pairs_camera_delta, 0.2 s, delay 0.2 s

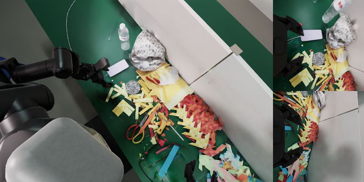R 306 335 638, 50 -48 72, 78 60 -14, 92. L -161 -88 919, 47 3 88, 35 91 -22, 92. Camera 940, 0 -24 -97

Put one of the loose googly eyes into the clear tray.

L: position x=-2 y=+2 z=+1 rotation rx=-0.1 ry=-0.3 rz=-0.1 grip=-2
